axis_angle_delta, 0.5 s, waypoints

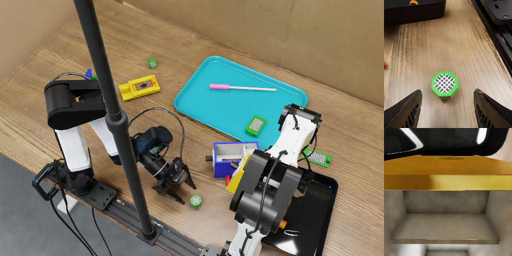R 221 -205 142, -25 23 -94, -97 -9 24, 70. L 131 -29 46, -7 -87 -48, -100 9 -2, 53. Camera -259 -285 1067, 48 29 -83, 51 -86 -1

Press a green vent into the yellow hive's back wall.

right position: 0.0 0.0 0.0; rotation: -0.85 -0.52 -0.09 0.6; gripper: 2.9
left position: 0.3 -1.2 -1.2; rotation: 0.60 0.42 0.68 2.8; gripper: 5.4
